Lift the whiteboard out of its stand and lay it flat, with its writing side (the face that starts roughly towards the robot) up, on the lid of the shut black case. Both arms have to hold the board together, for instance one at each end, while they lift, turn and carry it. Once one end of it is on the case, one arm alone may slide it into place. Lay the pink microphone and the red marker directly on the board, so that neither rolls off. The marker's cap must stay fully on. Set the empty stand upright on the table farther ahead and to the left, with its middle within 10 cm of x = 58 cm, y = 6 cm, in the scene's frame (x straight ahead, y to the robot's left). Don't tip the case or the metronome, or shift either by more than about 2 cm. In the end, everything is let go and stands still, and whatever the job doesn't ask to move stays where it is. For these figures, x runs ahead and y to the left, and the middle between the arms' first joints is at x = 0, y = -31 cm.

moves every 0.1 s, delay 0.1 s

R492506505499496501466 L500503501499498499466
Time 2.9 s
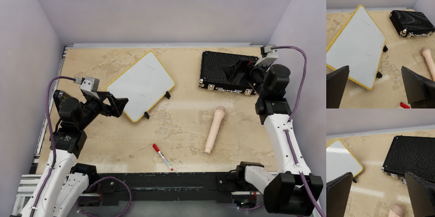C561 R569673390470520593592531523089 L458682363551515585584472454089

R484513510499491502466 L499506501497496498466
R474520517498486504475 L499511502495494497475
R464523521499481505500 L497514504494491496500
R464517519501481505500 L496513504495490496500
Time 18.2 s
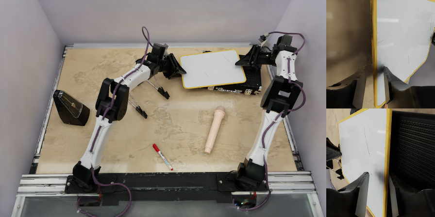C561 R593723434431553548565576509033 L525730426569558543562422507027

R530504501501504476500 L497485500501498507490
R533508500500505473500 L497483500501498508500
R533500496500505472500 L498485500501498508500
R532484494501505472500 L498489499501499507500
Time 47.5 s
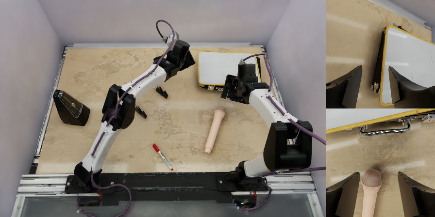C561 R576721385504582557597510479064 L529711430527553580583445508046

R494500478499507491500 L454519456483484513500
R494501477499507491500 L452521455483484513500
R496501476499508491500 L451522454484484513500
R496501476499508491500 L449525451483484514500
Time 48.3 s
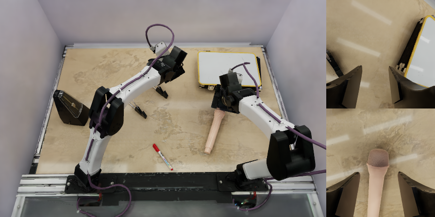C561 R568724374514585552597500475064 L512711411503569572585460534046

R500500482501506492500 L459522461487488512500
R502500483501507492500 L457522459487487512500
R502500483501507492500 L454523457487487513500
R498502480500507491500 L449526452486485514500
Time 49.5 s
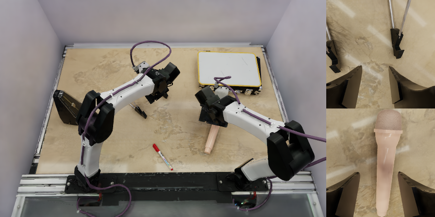C561 R558729360525586545594489469064 L490721388475582552577484561046

R507503490500504491500 L458525462489489514500
R508502492501504491500 L461521465490491513500
R509500493501503492500 L465517470492492512500
R509500494502503492500 L467515472493493512500
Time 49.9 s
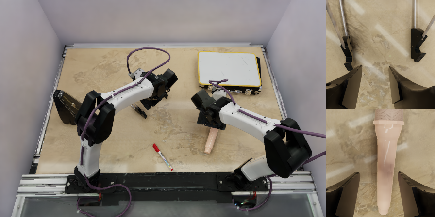C561 R556731357528586543594486468064 L485726382469583545573491567046

R510499495502502492500 L468515474493494512500
R510499496502502492500 L469514474493494512500
R511499496501502492500 L469514474492494512500
R511500496501502492500 L470514475493494512500
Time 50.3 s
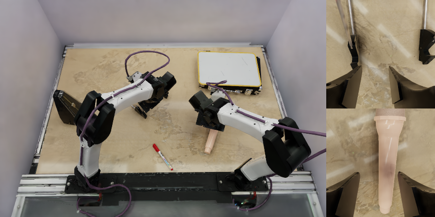C561 R555732356529586543593485467064 L483728380466584543571493570046

R511499496501502492500 L470513475493495512500
R511498497502501492500 L471512476493496511500
R511497498502501492500 L473510478493496511500
R511497499502501493500 L474508480494497511500
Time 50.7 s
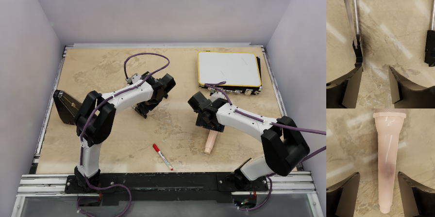C561 R555732355530586542593484466064 L482730379464584541570495571046

R512497499502501493500 L475507480494497510500
R512497499502501493500 L475507480494497510500
R510497499502501494500 L477506482494497510500
R508498499502501495500 L482503486495498508500
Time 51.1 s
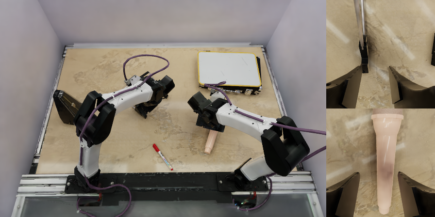C561 R556732355532585542592483466064 L479731376461583539569498572046

R506498499501501497500 L488501491496499506500
R504499499 L493501493497500504500
L496502496
L499502498
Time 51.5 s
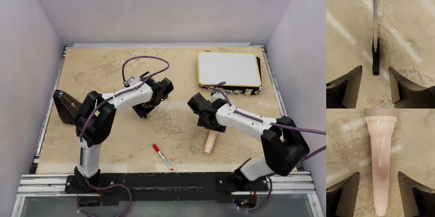C561 R558732355535583543591479465064 L476731374456582536568504573046

L500502499
L501502500
L502501500
L502501501
L502501501
L502501501
L501501501
L501501501
L501501501
L501501501
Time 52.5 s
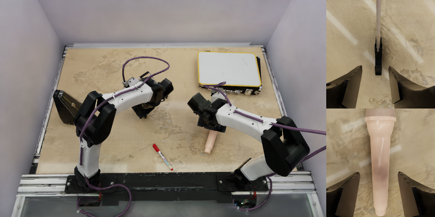C561 R558732355535583543591479465064 L475731373455582536568505573046

L502501501
L501501501
L501501501
hold
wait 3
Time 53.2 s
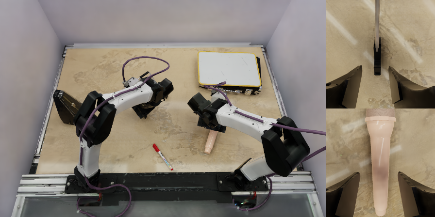C561 R558731355535583543591480465064 L475731373456582536568505573046

R503508502500499500492 L497508504
R507515504500499500492 L494516507500499500500
R510521507500499500494 L491523510
R508521513 L487528512
R503517515 L487525511
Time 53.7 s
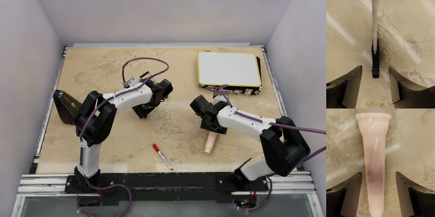C561 R561736354537583541591478464057 L475734375456582537568503573046

R499514514502498501500 L490520509
R498512512 L494515507
R499510511 L495512506
R499508509500498500460 L494511504499499501460
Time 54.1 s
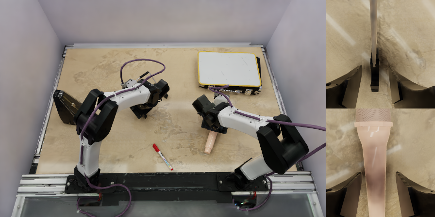C561 R562739357536583543591480464057 L473738377457582537568503573046

R499506507500498500460 L494510502498499501460
R498505506500498499460 L494508501498499501466
R499505505500498499467 L495507501498499501488
R499505505500498499467 L495507501498499501488
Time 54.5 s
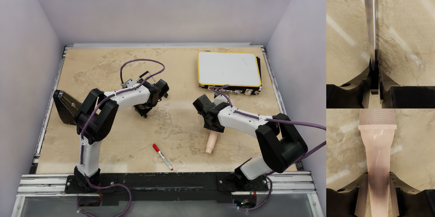C561 R562739357535583543591480464034 L472739378457582537568503573013

R498505505500498499467 L495507501498499501488
R499492506 L496502500
R499480508 L497496499
R500467514500493500490 L493489502
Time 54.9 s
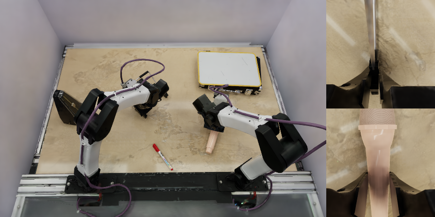C561 R562739358536583543591479465034 L472739378457582537568503573013

R500455521501487500490 L489483505
R500460519502487500490 L489482505
R501458522502482500490 L486477512
R502459524501477500490 L482473516
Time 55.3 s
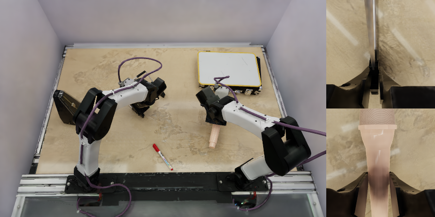C561 R563731362532583546594479473034 L469739378454582534567506574013

R504458531501473499490 L476470522
R504454538503470500490 L471469525503500498490
R500463531504476500490 L482471521504501497490
R498465535504475501490 L485471522505502496490
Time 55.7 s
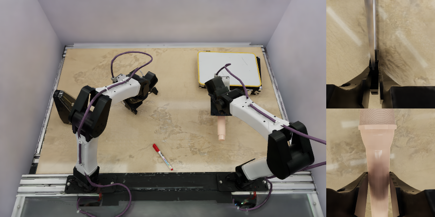C561 R566723369523584549597478492034 L459737382452582530565510575013

R498466539505474501490 L487472526506503495490
R497468537505478502490 L491473524507502495490
R500470543506478501490 L486473528507501495490
R499475545505475501490 L486473530508502495490
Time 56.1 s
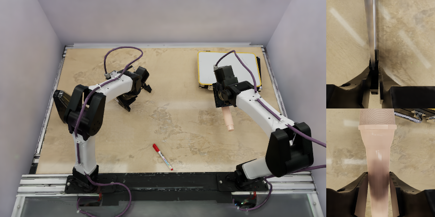C561 R568717377513584552597478511034 L452736385451582528565513575013

R498478541505478501490 L491473528508502495490
R499476547506477502490 L488474531509502495490
R499475550507476502490 L487474533509502495490
R497476546507478502490 L491475531509502494490
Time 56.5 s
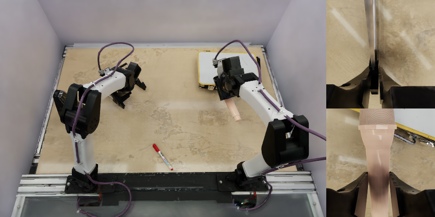C561 R570715387504585552593478529034 L445735389451583528565514575013

R500479548506477502490 L487476533509502495490
R500481548506475501490 L486478534509502495490
R498481544506477502490 L490480532509502496490
R500484545505476502490 L487482534509502496490
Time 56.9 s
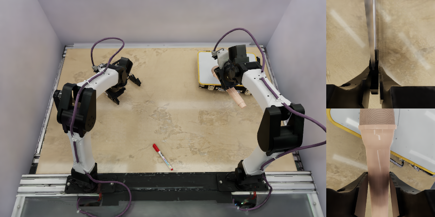C561 R572712399494584553586478545034 L438734394452583529565512575013

R500486543504475501490 L485485535508502496490
R498486538504478502490 L488487532507502496490
R499490540504476502490 L484490534507502497490
R499493539503474502490 L483492535507502497490
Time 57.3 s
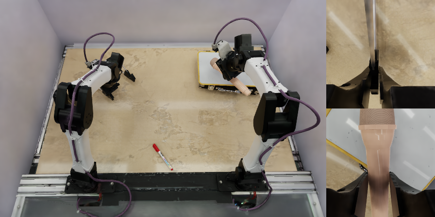C561 R574712411484584552577477560034 L431733399453583530565510575013

R497490533503478502490 L489491532507502497490
R498494534503476502490 L486493535508502497490
R497497529502475502490 L485494535508502497490
R495493526503478503490 L489492533508502497490
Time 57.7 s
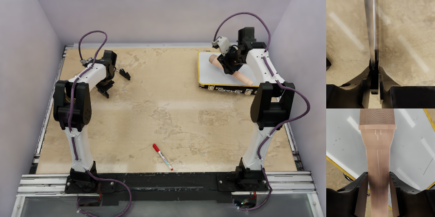C561 R576714422475585547564478574034 L425735403453583529565511575013

R496497523503478503490 L490495532508501497490
R495499516501479503490 L494495529508502497490
R494496517502479503490 L497497527508502497490
R493494513502483504490 L499496523507502497490
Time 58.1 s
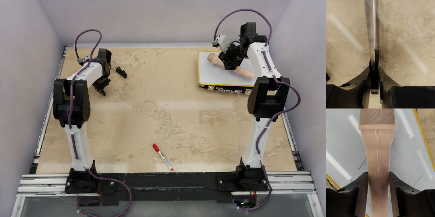C561 R577717429468585542549477584034 L420737407453583530565510575013

R492497506501488504490 L501496520506502497490
R492496503501492504490 L502496517505502498490
R492495505502494504490 L502496516505502498490
R493495508503496504490 L502497514504501498490
